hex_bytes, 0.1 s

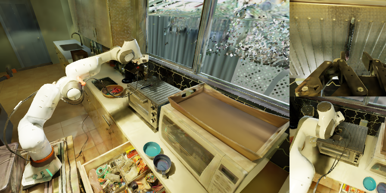R -3 488 1071, 28 94 21, -61 0 79, 40. Camera 822, 0 52 85, 100 0 0

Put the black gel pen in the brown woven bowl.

80F8098A47F881180F8B1
